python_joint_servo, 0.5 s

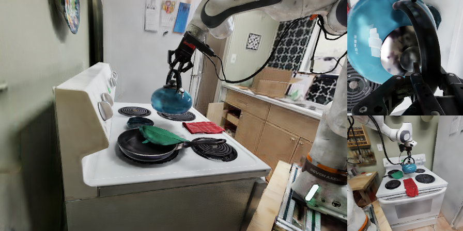R joints 5 1 9 -106 14 127 40, 629 199 246, 26 27 -93, 50 78 37, 25. Camera 104 813 320, 59 -74 -32, -75 -65 13
arm.servo_j([0.091, 0.021, 0.153, -1.847, 0.247, 2.216, 0.703])
arm.gripper.move(0.025)

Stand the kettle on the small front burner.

arm.servo_j([0.143, -0.514, 0.109, -2.322, 0.434, 2.081, 0.263])
arm.gripper.move(0.000)
